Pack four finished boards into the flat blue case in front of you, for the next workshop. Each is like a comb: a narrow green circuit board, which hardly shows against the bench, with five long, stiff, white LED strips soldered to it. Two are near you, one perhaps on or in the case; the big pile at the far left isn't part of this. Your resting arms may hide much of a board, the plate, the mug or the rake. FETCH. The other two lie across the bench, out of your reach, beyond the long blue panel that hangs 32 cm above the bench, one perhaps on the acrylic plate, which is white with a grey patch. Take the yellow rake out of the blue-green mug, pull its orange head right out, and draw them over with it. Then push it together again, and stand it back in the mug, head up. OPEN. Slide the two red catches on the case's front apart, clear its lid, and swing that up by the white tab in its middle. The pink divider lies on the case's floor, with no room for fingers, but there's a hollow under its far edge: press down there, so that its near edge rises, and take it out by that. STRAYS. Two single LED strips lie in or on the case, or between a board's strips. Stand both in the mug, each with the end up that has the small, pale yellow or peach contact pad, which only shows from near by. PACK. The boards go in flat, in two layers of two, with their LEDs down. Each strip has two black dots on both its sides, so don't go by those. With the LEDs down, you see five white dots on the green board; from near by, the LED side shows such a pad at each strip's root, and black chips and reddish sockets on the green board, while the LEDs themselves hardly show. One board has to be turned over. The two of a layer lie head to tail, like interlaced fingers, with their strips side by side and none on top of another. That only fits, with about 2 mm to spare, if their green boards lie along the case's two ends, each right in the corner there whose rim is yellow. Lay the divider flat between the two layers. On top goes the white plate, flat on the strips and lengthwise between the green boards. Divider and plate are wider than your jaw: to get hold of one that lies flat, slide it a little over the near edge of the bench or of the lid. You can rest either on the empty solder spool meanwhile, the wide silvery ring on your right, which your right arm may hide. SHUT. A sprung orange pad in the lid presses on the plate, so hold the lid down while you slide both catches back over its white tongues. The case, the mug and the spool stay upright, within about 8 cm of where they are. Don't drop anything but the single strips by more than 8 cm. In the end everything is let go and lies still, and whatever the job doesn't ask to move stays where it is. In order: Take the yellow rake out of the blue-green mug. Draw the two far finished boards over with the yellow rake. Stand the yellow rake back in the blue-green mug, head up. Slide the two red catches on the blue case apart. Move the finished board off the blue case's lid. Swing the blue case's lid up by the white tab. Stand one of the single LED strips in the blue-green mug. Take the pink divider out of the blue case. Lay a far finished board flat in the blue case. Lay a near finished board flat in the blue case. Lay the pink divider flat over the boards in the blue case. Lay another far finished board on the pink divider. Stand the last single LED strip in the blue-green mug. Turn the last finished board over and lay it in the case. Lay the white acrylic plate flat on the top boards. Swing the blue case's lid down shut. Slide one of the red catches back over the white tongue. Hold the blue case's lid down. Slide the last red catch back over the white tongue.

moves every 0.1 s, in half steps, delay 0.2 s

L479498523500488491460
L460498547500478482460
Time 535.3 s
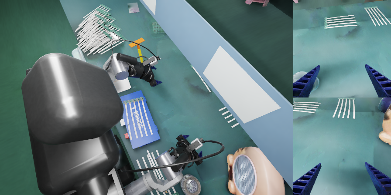C565 R568718279565560547558500419104e467679215 L518688375576561525531500405103e417680337

L466502536500482487461e437494500
L465500534500482487480e435490505
L458498544502478483492
L465502534501482489500
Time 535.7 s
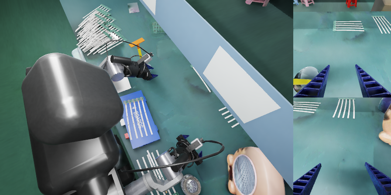C565 R568718279565560547558500419104e467679215 L512687383578552534542496410056e408680334

L466498536499482488500e455488495
L458492548500476482500e445484492
L466500532503484490500
L465496529499484488500
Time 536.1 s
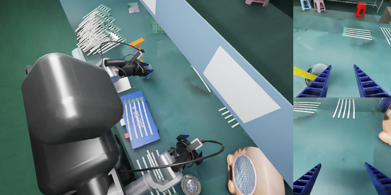C565 R568718279565560547558500419104e467679215 L505686391577543546555490417052e399678331

L454486546500476482500e469488477
L464492536501480489500e468486497
L467490530501482489500
L459482540499478484500
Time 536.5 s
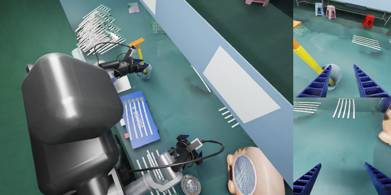C565 R568718279565560547558500419104e467679215 L497685399574535557565485426052e392676326

L463488533499482488500
L467484530501482489500e485492495
L462482535500480487500e486492497
L468482528501484489500
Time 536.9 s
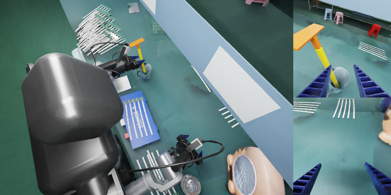C565 R568718279565560547558500419104e467679215 L490682406568529567573478435052e391675322

L480490517501490494500
L486490515501492494500
L482488518501490494500e486494515
L482488518501490494500e480492521
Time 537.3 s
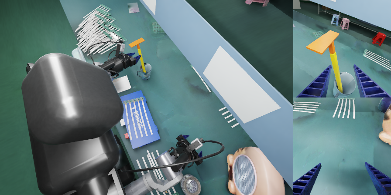C565 R568718279565560547558500419104e467679215 L485679411563524574577473443052e389674320

L488494510499494497500
L491494509499494497500
L491492509502494496500
L492492507502496496500e482490522
